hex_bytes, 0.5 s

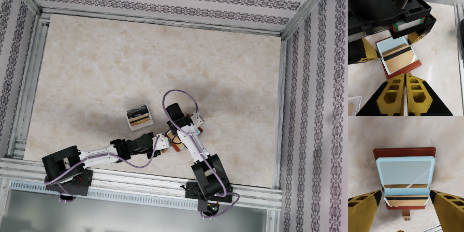R 36 1421 181, 5 100 3, 64 0 -77, 92. L -39 1399 133, 75 64 17, 23 0 -97, 0. Camera 1451, 0 98 18, 100 0 0

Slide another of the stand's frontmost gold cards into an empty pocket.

82780074A800800800000800800800800800800FFF
